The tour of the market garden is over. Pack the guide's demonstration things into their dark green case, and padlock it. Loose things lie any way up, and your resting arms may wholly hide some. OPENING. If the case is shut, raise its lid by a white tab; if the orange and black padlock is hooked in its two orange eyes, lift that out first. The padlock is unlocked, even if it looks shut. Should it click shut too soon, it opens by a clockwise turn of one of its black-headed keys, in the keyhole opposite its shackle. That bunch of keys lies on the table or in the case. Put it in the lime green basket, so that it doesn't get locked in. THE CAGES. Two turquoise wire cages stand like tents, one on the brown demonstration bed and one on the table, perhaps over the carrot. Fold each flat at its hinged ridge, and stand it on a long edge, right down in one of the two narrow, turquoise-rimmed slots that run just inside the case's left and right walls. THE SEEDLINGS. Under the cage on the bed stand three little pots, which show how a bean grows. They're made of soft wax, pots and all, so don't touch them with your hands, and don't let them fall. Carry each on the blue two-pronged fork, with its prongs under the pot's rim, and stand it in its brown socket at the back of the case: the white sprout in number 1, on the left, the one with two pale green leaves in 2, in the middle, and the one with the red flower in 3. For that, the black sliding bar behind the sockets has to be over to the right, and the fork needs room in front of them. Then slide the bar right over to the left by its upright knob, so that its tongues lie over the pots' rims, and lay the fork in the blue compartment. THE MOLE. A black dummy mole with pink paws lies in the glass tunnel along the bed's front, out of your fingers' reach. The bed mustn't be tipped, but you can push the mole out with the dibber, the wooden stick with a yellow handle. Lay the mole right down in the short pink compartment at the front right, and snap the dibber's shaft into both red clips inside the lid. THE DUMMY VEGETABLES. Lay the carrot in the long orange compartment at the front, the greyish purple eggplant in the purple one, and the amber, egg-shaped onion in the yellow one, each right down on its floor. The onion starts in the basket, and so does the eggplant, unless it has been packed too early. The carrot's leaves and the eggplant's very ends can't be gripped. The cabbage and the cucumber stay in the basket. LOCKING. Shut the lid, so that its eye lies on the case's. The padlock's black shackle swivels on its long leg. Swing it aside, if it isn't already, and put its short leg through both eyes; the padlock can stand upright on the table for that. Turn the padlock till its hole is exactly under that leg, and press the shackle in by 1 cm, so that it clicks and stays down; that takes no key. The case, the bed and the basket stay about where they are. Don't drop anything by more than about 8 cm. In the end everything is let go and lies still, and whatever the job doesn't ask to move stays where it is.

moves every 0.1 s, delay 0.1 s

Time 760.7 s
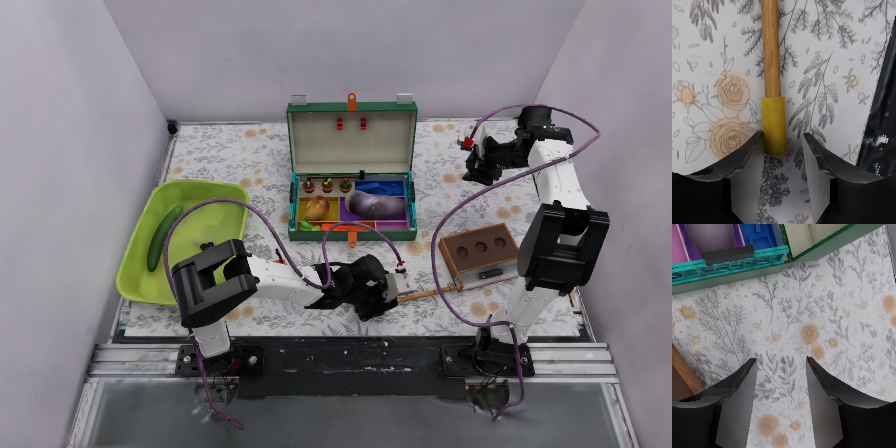C559 R573698403435564541527470591038 L523740331566574513520499402031

L503494505501499497500
L502495503
L502496501
L501497500
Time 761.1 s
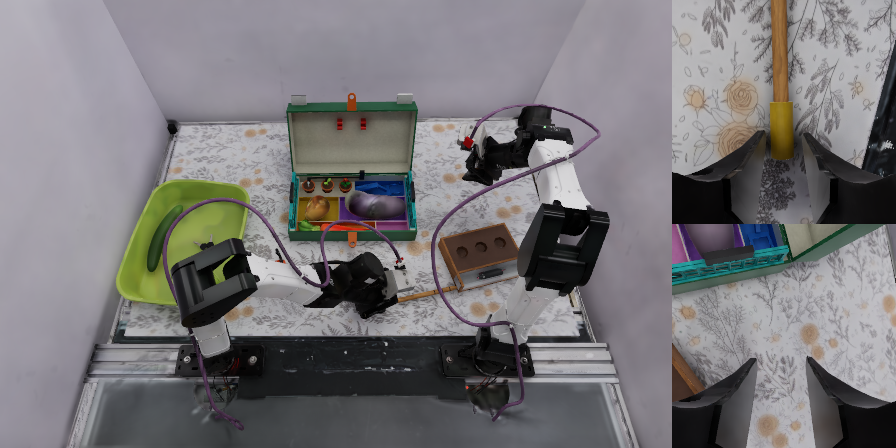C559 R573698403435564541527470591038 L524740333568572514521499402031

L500497500
hold
hold
hold
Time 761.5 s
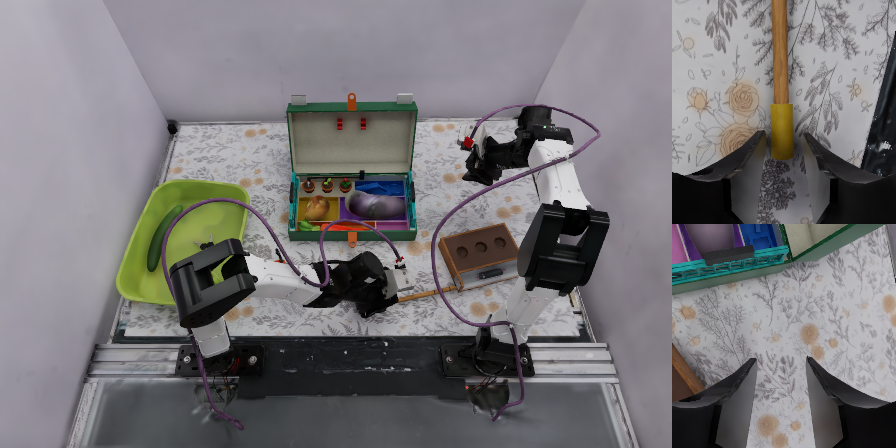C559 R573698403435564541527470591038 L524738333569571514521499402031

L499502499
L499502499
L499502499
L499502499
L499502500
hold
L499505500
L498508500500500502500
L497510500500499502500
L497511500
L497510500
L499509501
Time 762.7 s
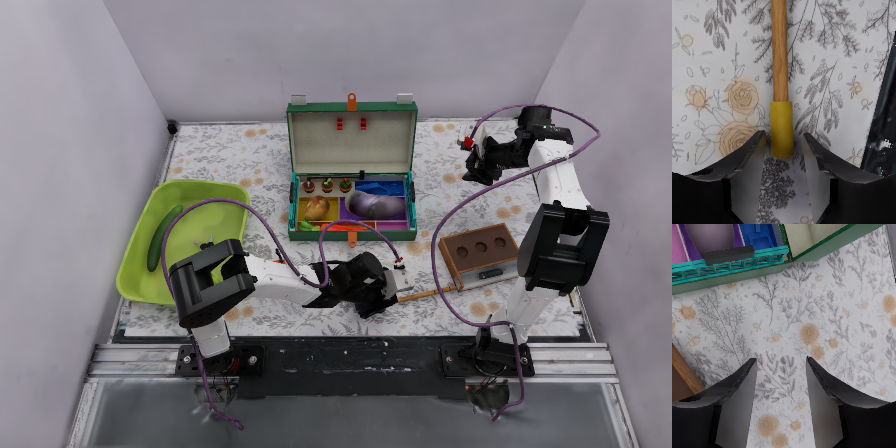C559 R573698403435564541527470591038 L524739333569571514521499402031

L500507501
L500507501
L500507501
L500507501
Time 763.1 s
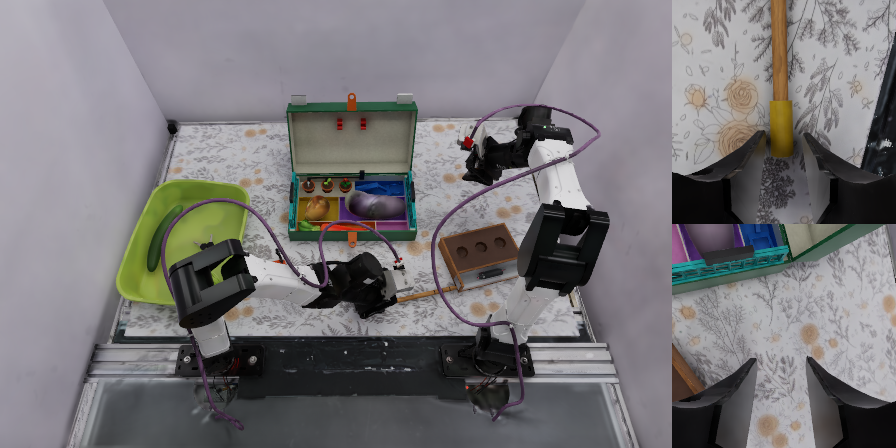C559 R573698403435564541527470591038 L524739333569571514521499402031

L499507501
L499504500
hold
hold
